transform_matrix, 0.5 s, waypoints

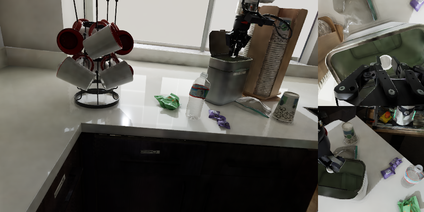R 600 -333 238, 4 0 -100, 37 93 1, 29. Camera 150 646 385, 61 -67 -41, -70 -70 11
matrix: -0.928 0.370 0.039 0.600 0.371 0.929 -0.003 -0.333 -0.037 0.011 -0.999 0.238; gripper: 0.029

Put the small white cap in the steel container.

matrix: -0.924 0.378 0.050 0.607 0.378 0.926 -0.015 -0.333 -0.051 0.005 -0.999 0.126; gripper: 0.000
